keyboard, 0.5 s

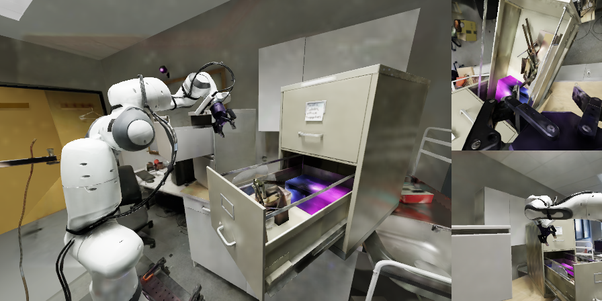R 12 92 709, 37 85 -37, -63 52 58, 83. Camera 639, -1 24 97, 100 5 0

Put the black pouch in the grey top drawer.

> d49 f26 s20 i4 e5 j6
